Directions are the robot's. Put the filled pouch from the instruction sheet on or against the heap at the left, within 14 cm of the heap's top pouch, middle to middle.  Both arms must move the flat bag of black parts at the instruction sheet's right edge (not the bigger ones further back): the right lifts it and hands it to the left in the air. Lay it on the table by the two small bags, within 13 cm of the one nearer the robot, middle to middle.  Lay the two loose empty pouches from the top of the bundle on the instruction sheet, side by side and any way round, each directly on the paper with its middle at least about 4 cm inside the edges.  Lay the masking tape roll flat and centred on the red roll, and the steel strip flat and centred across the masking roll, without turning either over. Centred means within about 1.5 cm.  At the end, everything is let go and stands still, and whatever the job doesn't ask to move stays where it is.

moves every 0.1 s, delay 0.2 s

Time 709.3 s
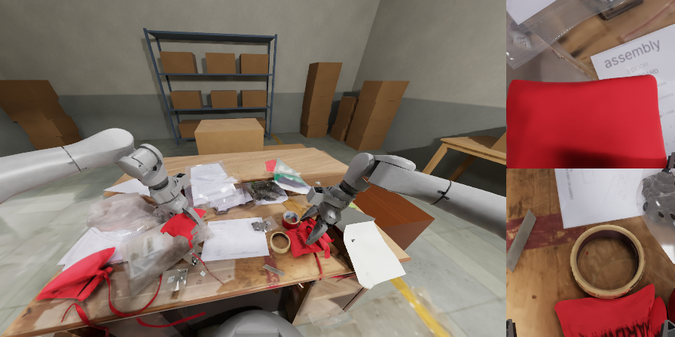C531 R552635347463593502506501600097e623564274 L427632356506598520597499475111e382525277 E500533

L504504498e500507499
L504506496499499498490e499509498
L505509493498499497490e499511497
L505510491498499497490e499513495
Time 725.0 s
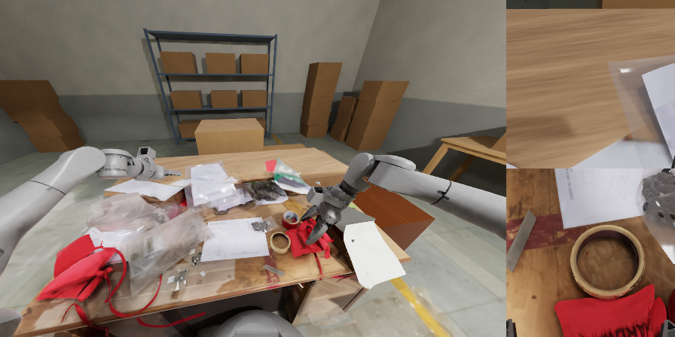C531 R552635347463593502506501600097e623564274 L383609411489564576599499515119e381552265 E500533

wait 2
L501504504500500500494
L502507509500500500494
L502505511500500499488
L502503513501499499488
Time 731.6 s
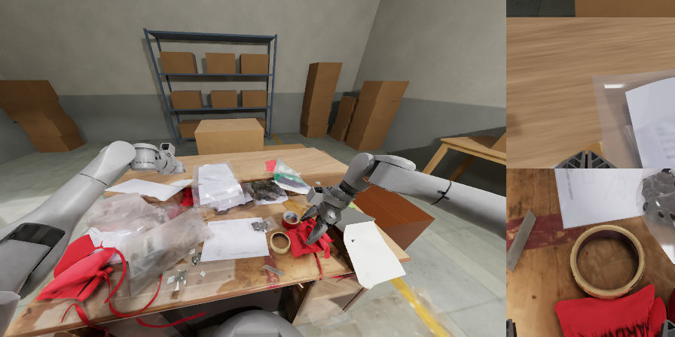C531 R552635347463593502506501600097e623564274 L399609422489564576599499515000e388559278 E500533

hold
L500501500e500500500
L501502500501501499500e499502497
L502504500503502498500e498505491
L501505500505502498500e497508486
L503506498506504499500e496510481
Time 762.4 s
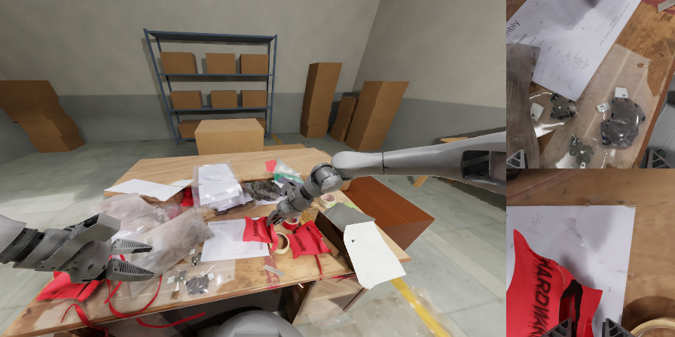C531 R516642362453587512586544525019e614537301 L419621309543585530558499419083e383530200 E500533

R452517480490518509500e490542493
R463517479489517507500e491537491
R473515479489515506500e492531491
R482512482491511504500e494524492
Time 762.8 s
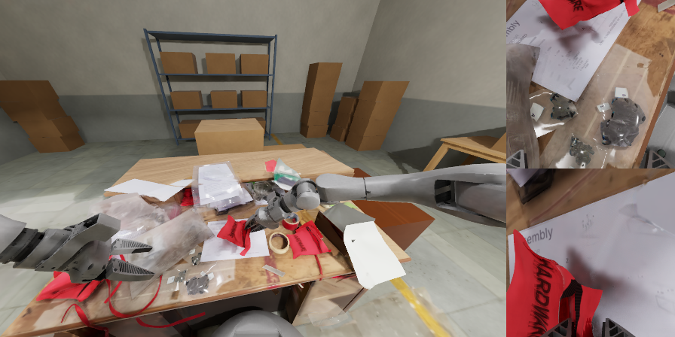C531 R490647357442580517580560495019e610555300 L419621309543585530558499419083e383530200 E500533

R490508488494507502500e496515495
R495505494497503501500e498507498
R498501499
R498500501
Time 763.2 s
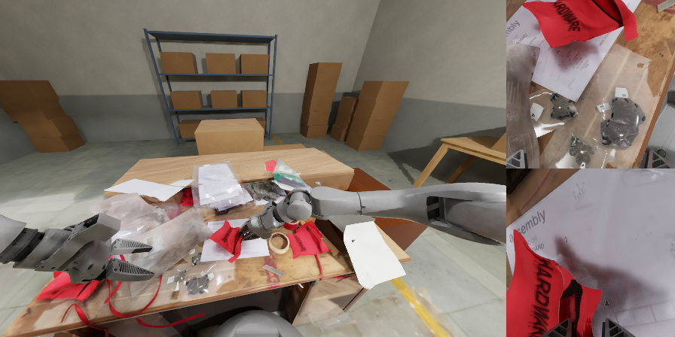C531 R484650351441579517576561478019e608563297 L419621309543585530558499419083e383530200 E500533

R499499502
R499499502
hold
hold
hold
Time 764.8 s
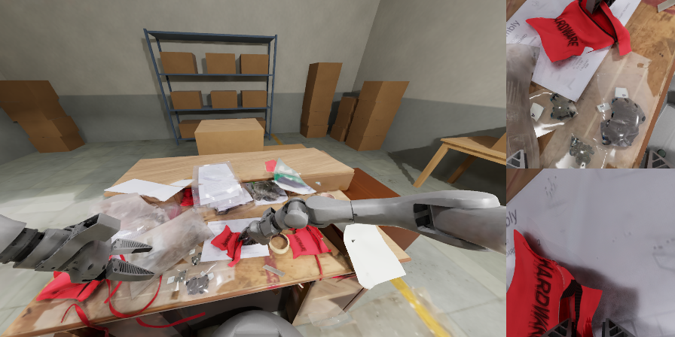C531 R483661352441579517575562477019e605567297 L419621309543585530558499419083e383530200 E500533

R500500499500499500517
R500500500500500500517
R500500501500500500512
hold
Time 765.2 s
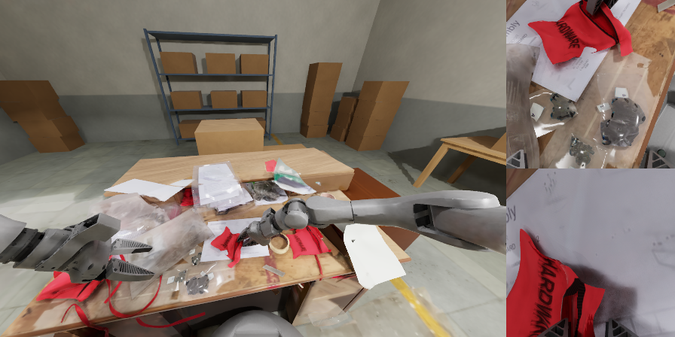C531 R483661351440579516575562477028e605567297 L419621309543585530558499419083e383530200 E500533

hold
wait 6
R507487498e508493497
R519464494e523481490
R523457493e526478487
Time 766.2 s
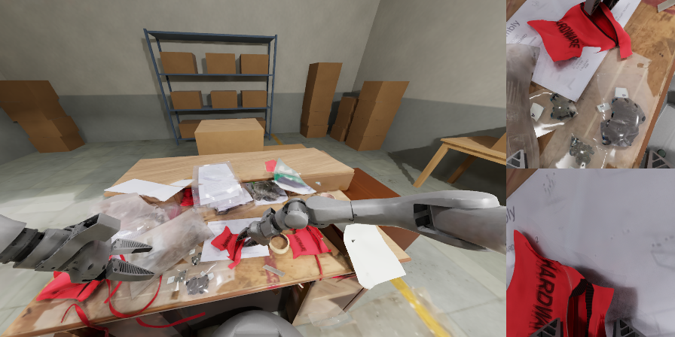C531 R484660351440579516575562478034e606566296 L419621309543585530558499419083e383530200 E500533

R514474499e515487492
R506492501
R502498501
hold
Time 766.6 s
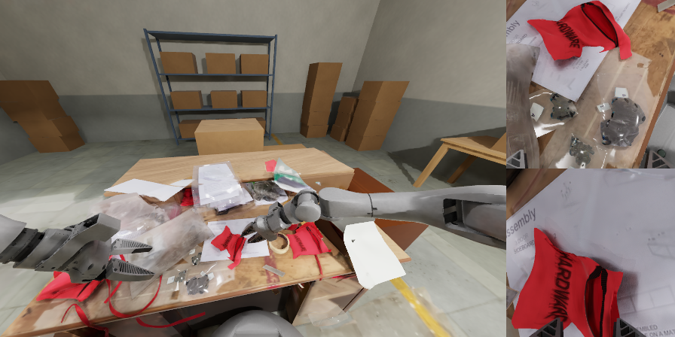C531 R489649349440578517575562478034e612561293 L419621309543585530558499419083e383530200 E500533

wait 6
R499500500501499500500e499499501
R497499501504494499500e498494507
R496498500507487497500e495487514
R498497503510481495500e492478521
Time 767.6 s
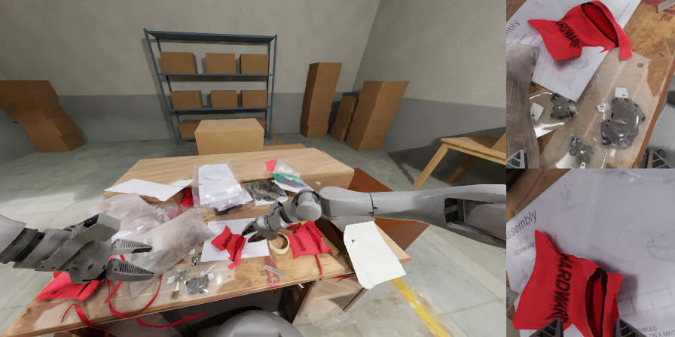C531 R490649349440579516576562479034e612560294 L419621309543585530558499419083e383530200 E500533

R506498503511476493500e490470525
R520500505511473489500e489462527
R539502508510472485500e488455526
R561502512509473481500e488448524
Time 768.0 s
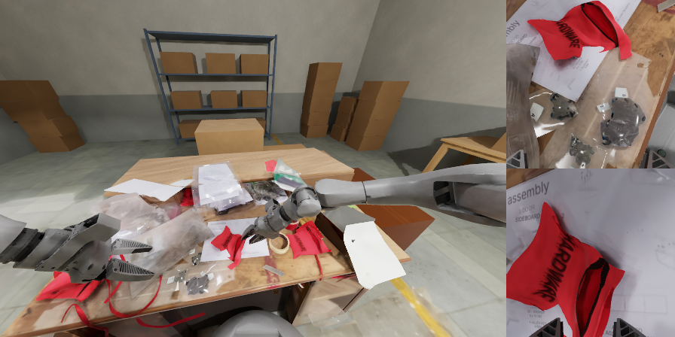C531 R492651347443582509582556508034e610551301 L419621309543585530558499419083e383530200 E500533

R583498519507475477500e489443519
R601488527505479474500e489442514
R611477531504484473500e490443508
R611467530503489475500e492447503
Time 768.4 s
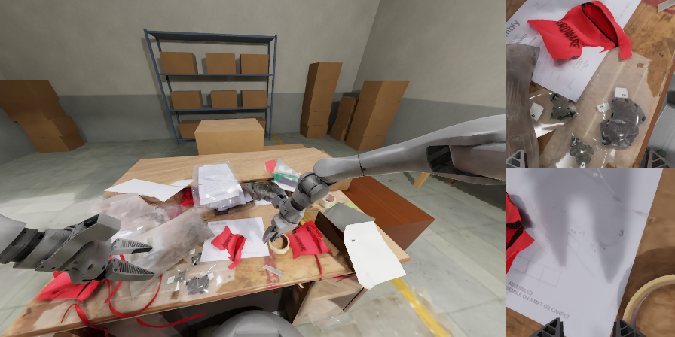C531 R520653350467594500585530543034e606532309 L419621309543585530558499419083e383530200 E500533

R599461527502494478500e493455499
R577463522501497483500e494465498
R548474514501498489500e495479499
R520488507501499495500e498490499
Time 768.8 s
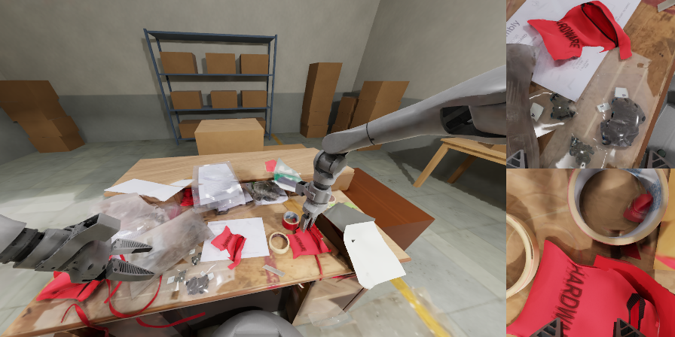C531 R561643359499600499583501555034e603514310 L419621309543585530558499419083e384530200 E500533

R506497503
R503500501
R503500501
R503500501
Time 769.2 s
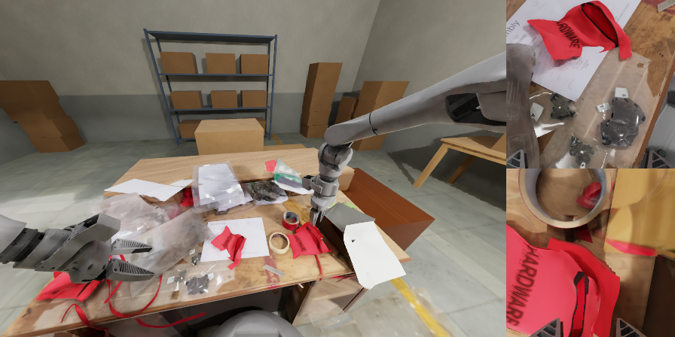C531 R569638362505600500583495556034e602509310 L419621309543585530558499419083e384530200 E500533

R503501501
R502500501
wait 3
R502517501e500510502
R504547502e499528507
R502558499500500501500e499534507
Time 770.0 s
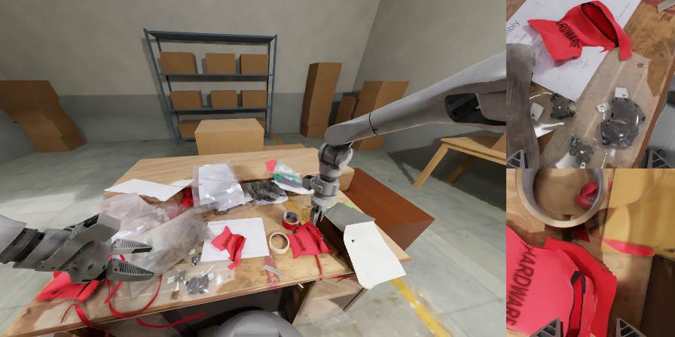C531 R570639363506600501582495556034e602510310 L419621309543585530558499419083e384530200 E500533

R499536495e500521503
R498513496
R499503498
R499502499
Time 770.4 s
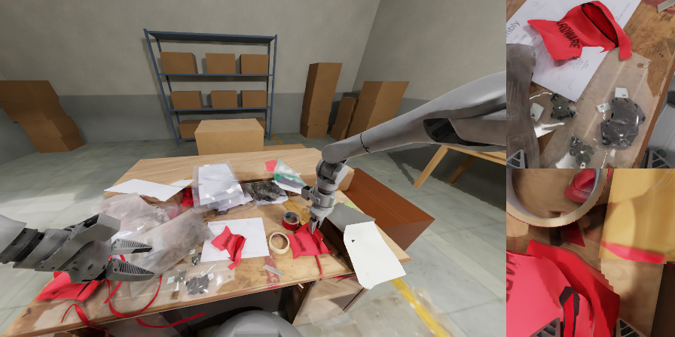C531 R571653363506600501582495556034e601518312 L419621309543585530558499419083e384530200 E500533

R499502499
R499502499
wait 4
R500500500500500500495
R500500500500500500495
R500500500500500500490
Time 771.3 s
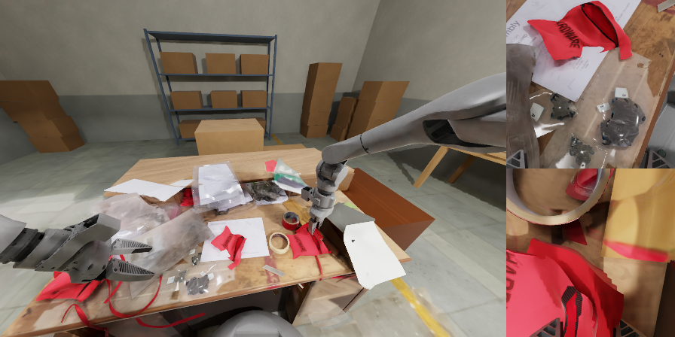C531 R571654363506600501582495556034e601519312 L419621309543585530558499419083e384530200 E500533

R500500500500500500490
R500500500500500500490
R500500500500500500490
R500500501500500500491
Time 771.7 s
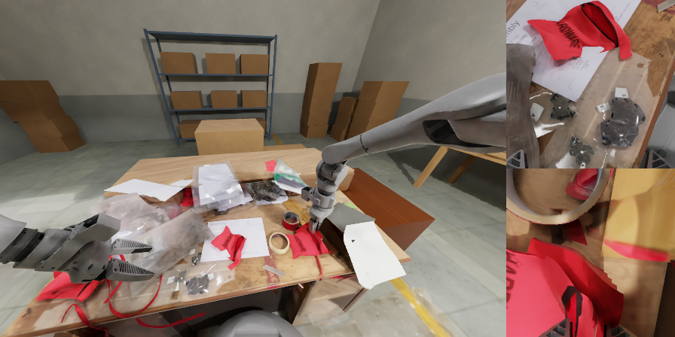C531 R571654363506600501582495556021e601519312 L419621309543585530558499419083e384530200 E500533

R500500501500500500493
R499500500500500500495
R499500500500500501495
R499499500500500501495
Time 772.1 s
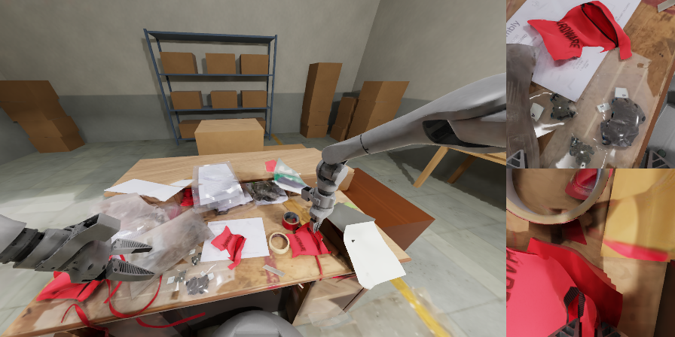C531 R571654363506600501583495556009e601519312 L419621309543585530558499419083e384530200 E500533

R500499500500500500495
R500500501500500500505
R500500501
R500499500
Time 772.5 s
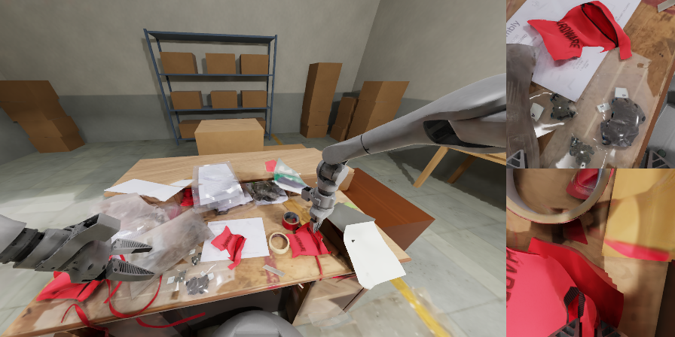C531 R571654363505600501583495556008e602519312 L419621309543585530558499419083e384530200 E500533

hold
R500478501e502487497
R500437502e505464490
R499424501e506457486
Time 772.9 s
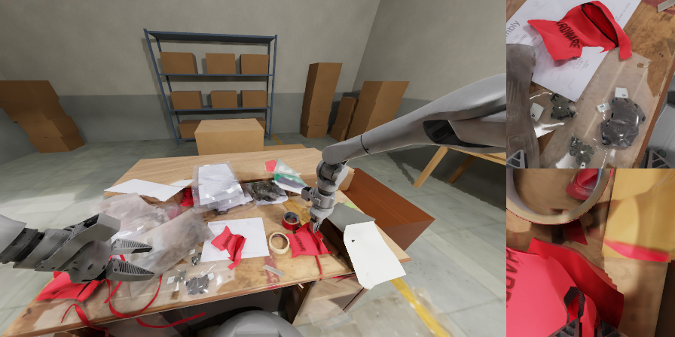C531 R571653363505600501582495556008e602517311 L419621309543585530558499419083e384530200 E500533

R499453503e504474491
R500485501
R499498498
R499499498
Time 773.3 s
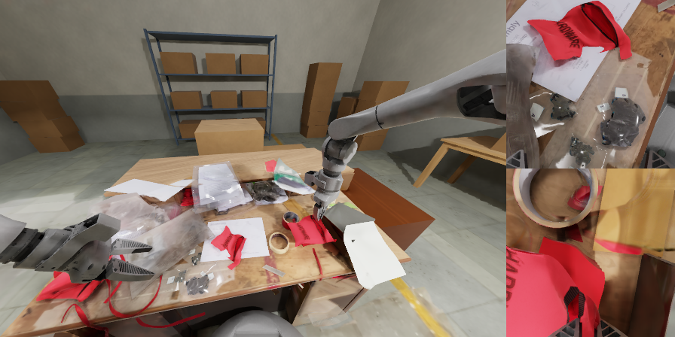C531 R571633363506600501582495557008e603507308 L419621309543585530558499419083e384530200 E500533

R499500498
R499500498
hold
hold
hold
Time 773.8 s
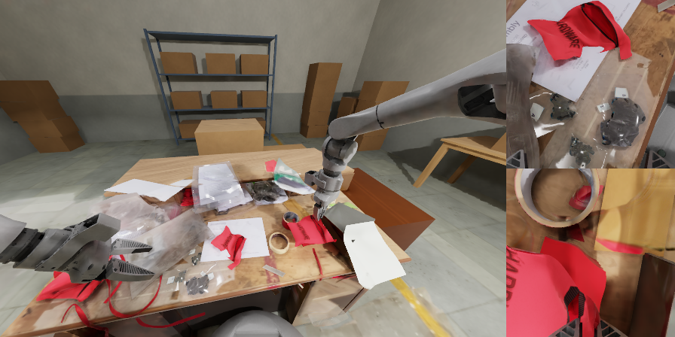C531 R571633363505600501582495556008e603507308 L419621309543585530558499419083e384530200 E500533

hold
R492502502501501501500e500503501
R470509509503502505500e498512505
R442517518504505511500e495524510
R422523522505511515500e493536513
R416524524504517516500e492545513
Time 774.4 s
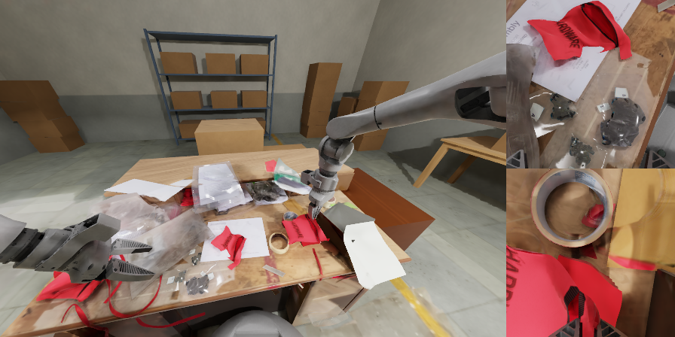C531 R561633366500600503584499554008e603510309 L419621309543585530558499419083e384530200 E500533

R418523521501521516500e492552511
R430522516498526515500e492555507
R446522508493529513500e494553502
R464522501490528511500e494549498
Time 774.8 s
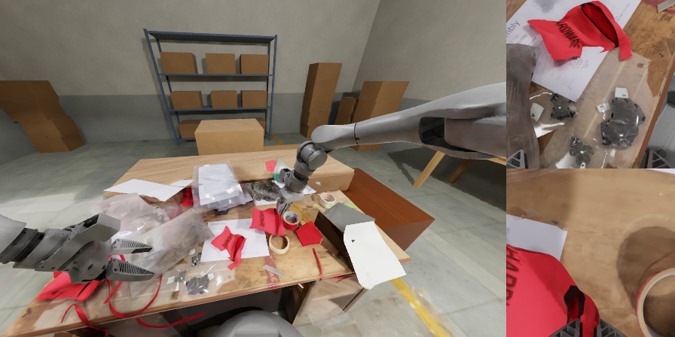C531 R526638376478597511593517532008e599526314 L419621309543585530558499419083e383530200 E500533

R478522495488525508500e496543495
R490521490488520505500e497534495
R496516491491513502500e498521496
R501510495496506500500e499510498
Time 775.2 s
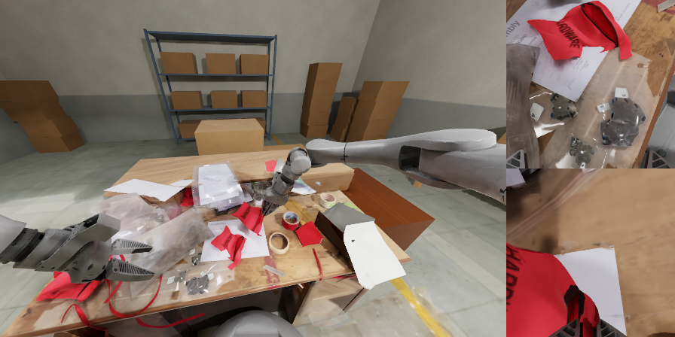C531 R511643377467594509594533495008e597543314 L419621309543585530558499419083e383530200 E500533

R501505499
R501503500
R501502500
R501502500
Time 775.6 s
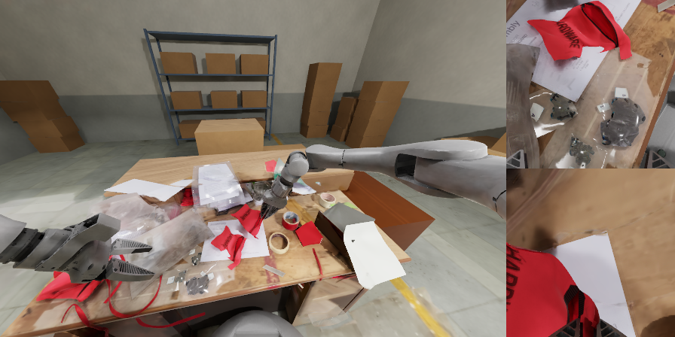C531 R510645375467594506593534485008e596547313 L419621309543585530558499419083e383530200 E500533

R501502500
R501502500
hold
R501514502e497507500
R501537503e491518499
